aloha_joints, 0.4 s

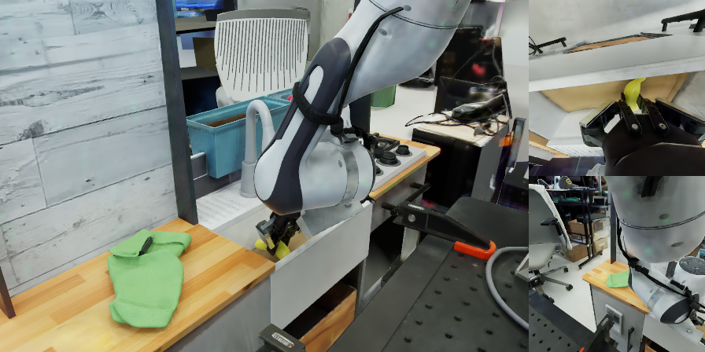R joints -24 85 4 -74 2 177 -17, 660 -252 -60, 31 -7 -95, 16 99 -2, 25. Camera 194 333 437, 59 -69 -42, -76 -65 0
[-0.425, 1.483, 0.067, -1.288, 0.042, 3.092, -0.300, 0.30]

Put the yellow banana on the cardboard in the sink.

[-0.437, 1.531, 0.083, -1.226, 0.044, 3.081, -0.303, 0.00]
